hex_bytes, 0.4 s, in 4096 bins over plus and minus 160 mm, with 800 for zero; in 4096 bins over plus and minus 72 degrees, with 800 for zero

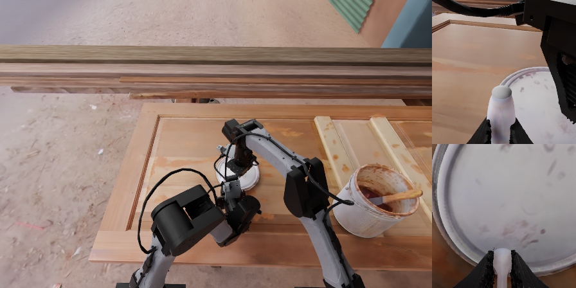R 92 751 493, -1 100 3, 69 -1 72, 15. L 31 739 443, -23 19 95, 97 0 23, 12. Camera 809, 0 76 65, 100 0 0

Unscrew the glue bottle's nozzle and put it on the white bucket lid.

7CB7EA92780B7CF7F7FFF7BF4D7B1286584F80BFFF
